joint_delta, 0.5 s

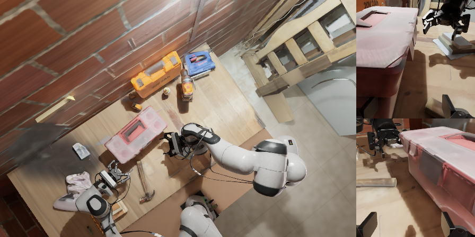R joints 57 25 -15 -127 141 138 -154, 453 215 91, 34 83 -44, 92 -38 -2, 90. L joints -83 -75 113 -103 11 106 107, 497 451 84, 8 -90 -42, -99 -11 5, 90. Camera 449 85 1373, 6 -5 -100, -61 -79 0

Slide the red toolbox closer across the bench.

R537487465483520483490499 L519501482453497521499500
